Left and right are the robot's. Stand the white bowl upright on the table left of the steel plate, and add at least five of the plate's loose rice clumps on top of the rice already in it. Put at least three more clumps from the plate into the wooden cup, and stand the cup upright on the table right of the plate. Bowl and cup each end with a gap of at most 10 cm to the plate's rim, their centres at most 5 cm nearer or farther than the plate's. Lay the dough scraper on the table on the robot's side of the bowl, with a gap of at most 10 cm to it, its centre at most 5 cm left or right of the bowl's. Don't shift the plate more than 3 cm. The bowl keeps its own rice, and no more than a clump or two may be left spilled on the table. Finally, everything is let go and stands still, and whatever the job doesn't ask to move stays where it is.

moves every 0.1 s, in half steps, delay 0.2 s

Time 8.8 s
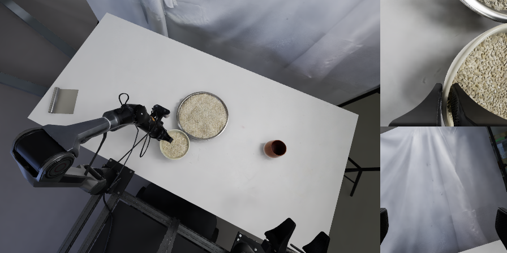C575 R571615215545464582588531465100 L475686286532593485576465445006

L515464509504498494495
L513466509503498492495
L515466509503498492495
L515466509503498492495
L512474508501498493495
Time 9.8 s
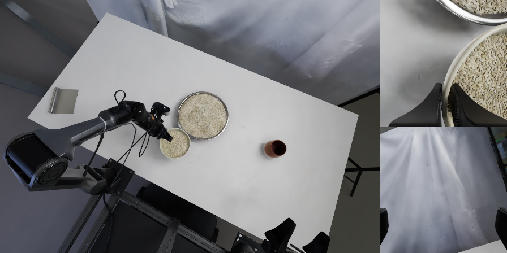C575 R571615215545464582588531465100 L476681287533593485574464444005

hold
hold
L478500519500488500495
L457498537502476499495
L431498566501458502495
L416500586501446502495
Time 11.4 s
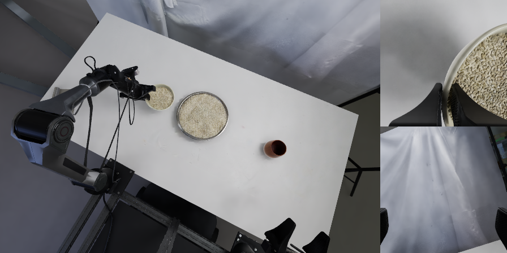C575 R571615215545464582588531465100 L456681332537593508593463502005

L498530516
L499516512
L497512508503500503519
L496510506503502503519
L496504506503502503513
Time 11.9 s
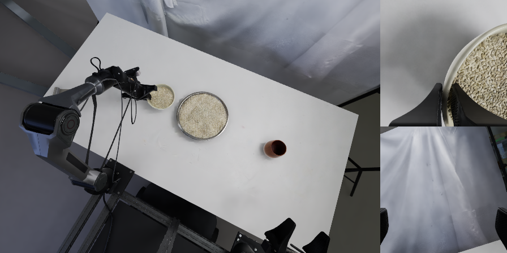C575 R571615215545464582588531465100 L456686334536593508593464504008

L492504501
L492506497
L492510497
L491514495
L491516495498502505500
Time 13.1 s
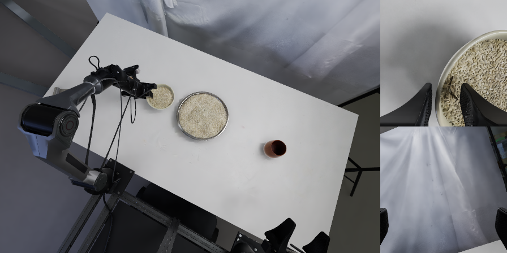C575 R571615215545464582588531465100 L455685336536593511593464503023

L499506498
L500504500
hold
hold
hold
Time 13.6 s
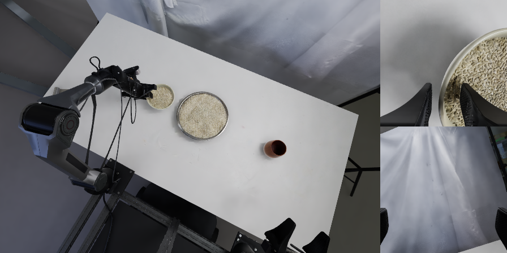C575 R571615215545464582588531465100 L455686335535593510593464503023

hold
L492474497
L484446494
L499426483504516498507
L517412479508532499507
L551434473515556500511
L582458468520572500509
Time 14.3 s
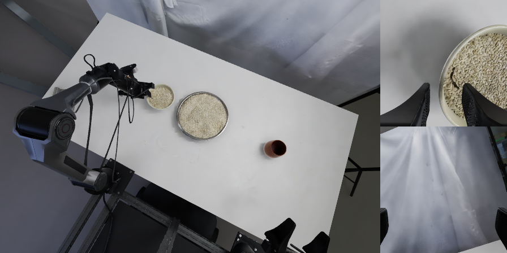C575 R571615215545464582588531465100 L454680334535593510593464501028

L601476461524582500512
L605482461524584500509
L608486462523584498512
L608490462521584497509
L607490461521582497512
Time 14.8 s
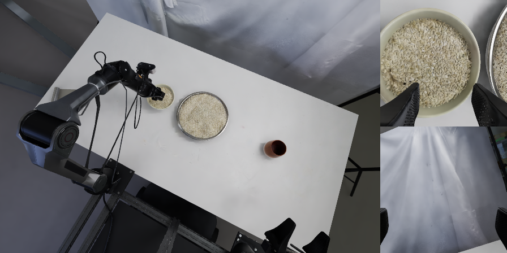C575 R571615215545464582588531465100 L469673329538592505582469451048

L607490461520582500509
L606490459520582500512
L604490458520584500509
L600492459522584501512
L599492458522584501509
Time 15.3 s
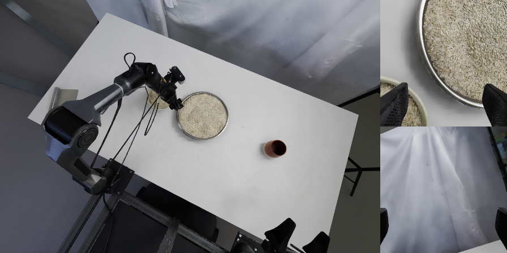C575 R571615215545464582588531465100 L491673322540592497541479411067

L592494461522582501512
L586496461521582502508
L570504466516570502508
L557510470512556503505
L538520476507534501500
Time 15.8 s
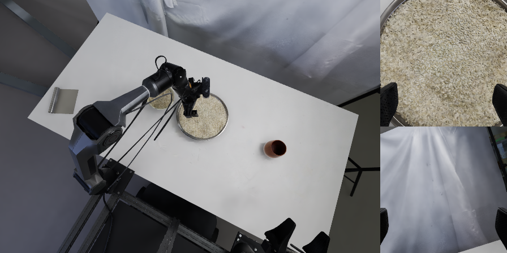C575 R571615215545464582588531465100 L510673316536593490487494401086

L525528482503518501500
L514518487500510500500
L509506491
L507496492
L510494493
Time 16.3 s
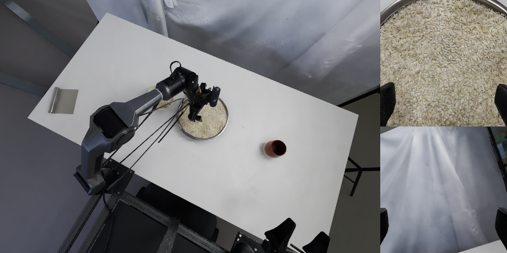C575 R571615215545464582588531465100 L515678313532594486469497405089

L508494494
L508494494
L506494495
L504496498
L502496499
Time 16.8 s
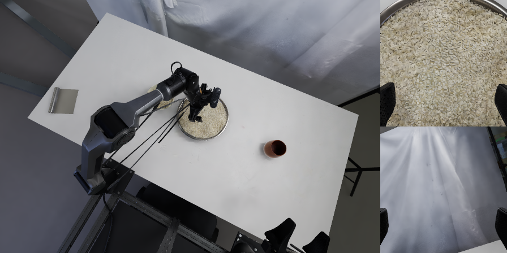C575 R571615215545464582588531465100 L516678312532594486467497406089

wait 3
L502518499502500504500
L505536498503502507500
L505548498503502507500
L502558499502502505500
L497552503
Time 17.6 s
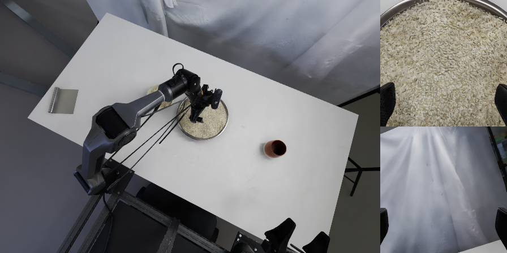C575 R571615215545464582588531465100 L517680311532594486466498406089

L493548503
L494534501
L494522501
L495514498499500503495
L495512498499500503495
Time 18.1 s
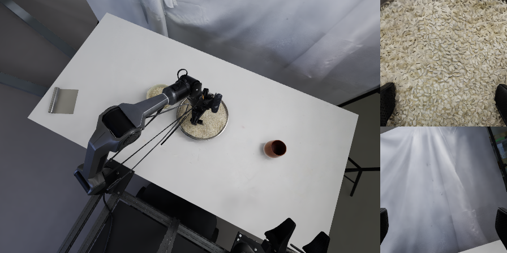C575 R571615215545464582588531465100 L517687312530594487466498406089

L495512498497500503492
L495512498497500503492
L495510498499500503492
L495506498499500503492
L496504500499500503492
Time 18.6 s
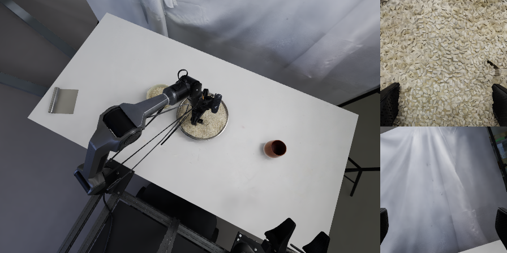C575 R571615215545464582588531465100 L517688312530595487466498406078

L497504499499500503492
L497504499499500503492
L497504499501500502492
L498502501500500500492
L498502501500500500492
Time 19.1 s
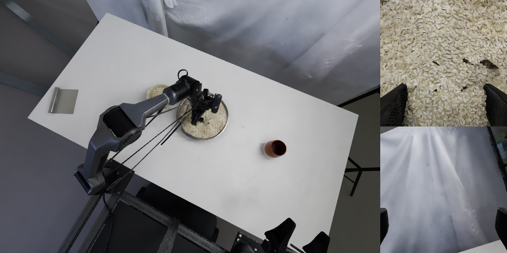C575 R571615215545464582588531465100 L517688312530595487466498406063

L497504499501500502492
L497502499500500500495
L497488499500500500495
L497472499500500500506
L499456498499500498500
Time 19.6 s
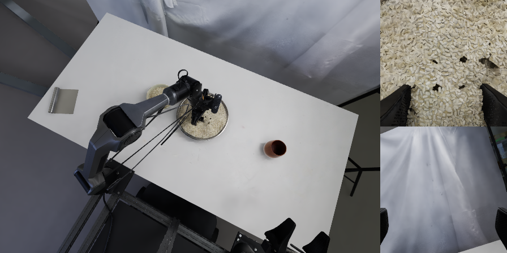C575 R571615215545464582588531465100 L517688312530595487465498406058

L500440500498500495500
L501434502499498492500
L507432506500498491500
L508444507502498490500
L507456506500496491500
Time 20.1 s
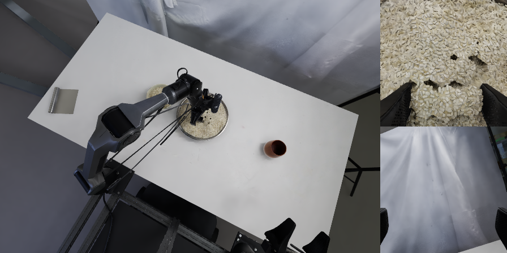C575 R571615215545464582588531465100 L516685310528595485464496407058

L505464506501496493500
L505468506501496493500
L505468506501496493500
L505468506501498493500
L505472506502498495500
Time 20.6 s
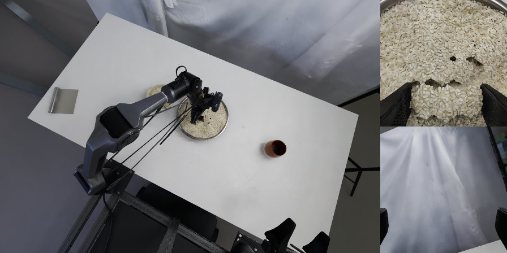C575 R571615215545464582588531465100 L517682310529594485464496407058

L504482505
L503492501
hold
hold
hold
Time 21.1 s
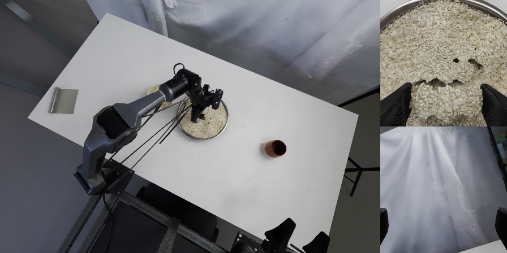C575 R571615215545464582588531465100 L517679311532594486465498406058

L485500507500488500500
L472500515498476501500
L441500531499452503500
L422502546500432504500
L409502556502420504500
L403502561502416505500
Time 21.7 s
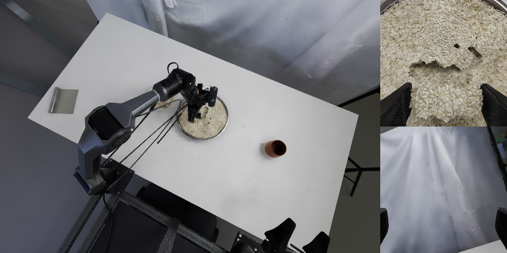C575 R571615215545464582588531465100 L511678313532594489481495402058

L399502563502414505500
L398502561502414505500
L398502561503414507500
L397500559503416507500
L405504556503420507500
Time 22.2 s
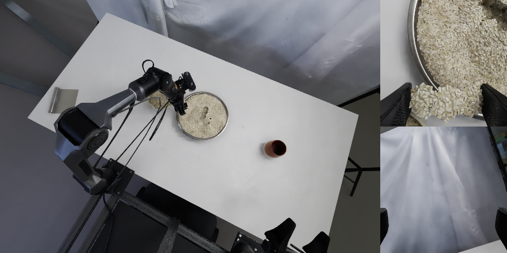C575 R571615215545464582588531465100 L492677324528596508541495409059

L411506551502424505500
L433522541502442505500
L449534532503460503500
L470542520503480503500
L484550514503492503500
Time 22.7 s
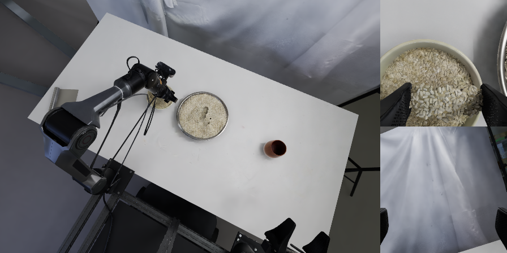C575 R571615215545464582588531465100 L474678334515597519582498442059

L493542508
L496530506
L498520505
L498516505
L498516505
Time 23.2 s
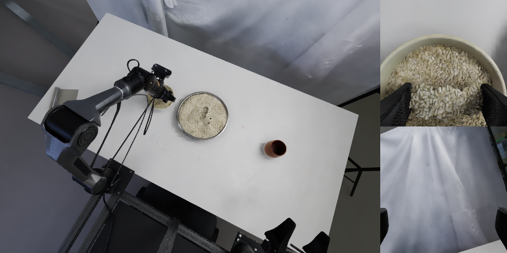C575 R571615215545464582588531465100 L471683335514597521586499448059

L497516503
L497512503
L498508501
hold
hold
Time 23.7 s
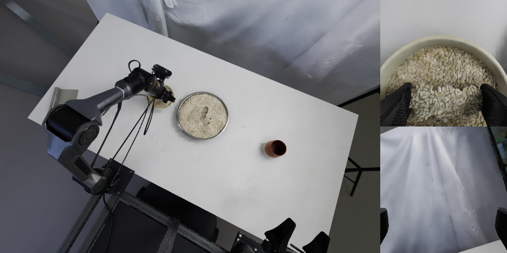C575 R571615215545464582588531465100 L471684336513597522585500448058

hold
hold
L500500500500500500514
L500502500500500500510
hold
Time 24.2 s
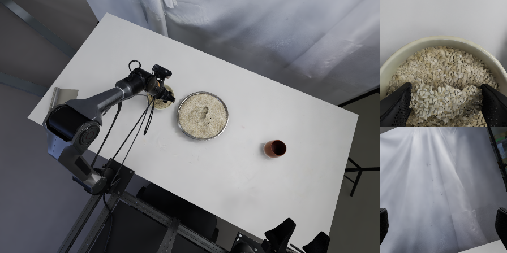C575 R571615215545464582588531465100 L471684336513597522585500448061

L500500500
L499472498
L501446497
L539432476498506501500
L579424456498514501500
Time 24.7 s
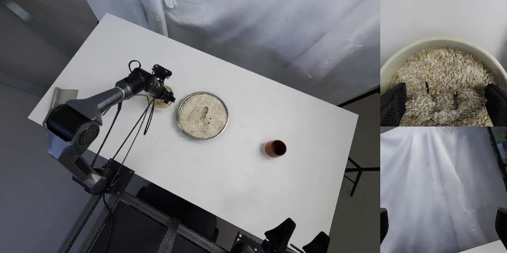C575 R571615215545464582588531465100 L471684336513597522585500448069

L618444431497522503500
L636466417495524504500
L642482412494524505500
L640494411492524506500
L635498411493524508500
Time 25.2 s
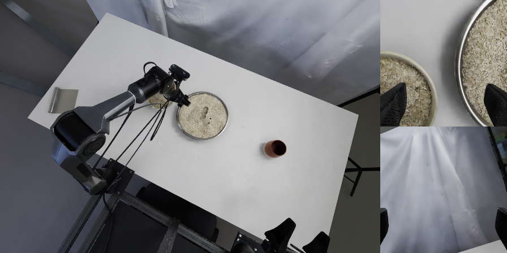C575 R571615215545464582588531465100 L490673326514597520579501438069

L632496414494522507500
L613504425494520507500
L594512436494518507500
L557524457495512504500
L530530473497504503500
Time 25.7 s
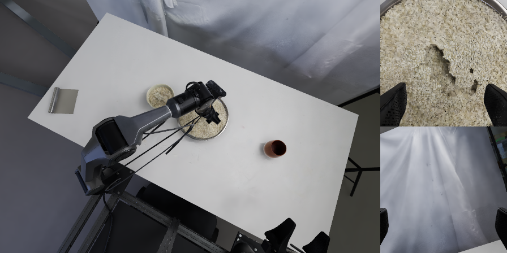C575 R571615215545464582588531465100 L519674310514598514567501426069

L510520484
L507506492
L506498495
L506496495
L506496493
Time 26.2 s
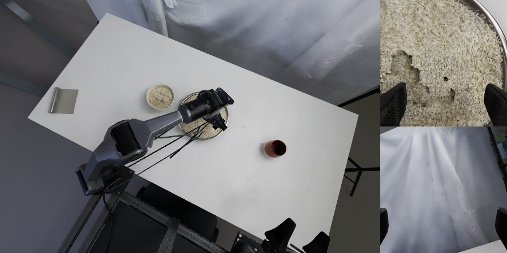C575 R571615215545464582588531465100 L523679306512599512565502424069

L504496494
L505496496
L503496497
hold
hold
hold
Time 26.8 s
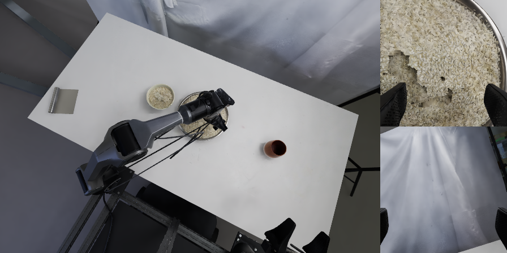C575 R571615215545464582588531465100 L524679306512599512565502424069

hold
L507498501500520496500
L512498503500538491500
L520498504502562486500
L522498505503574481500
L522494510504580479500
L523494512503582477500
L522494510503582477500
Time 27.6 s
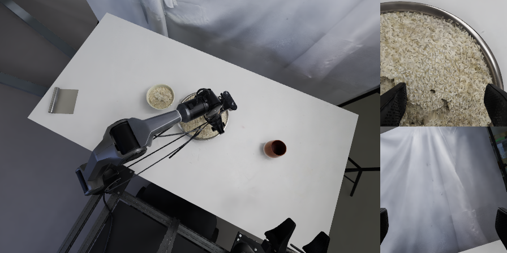C575 R571615215545464582588531465100 L528680305522597506535498406069

L521500508504584479500
L518508505503576481500
L512514501500568485500
L506532499499542492500
L504548498497522497500
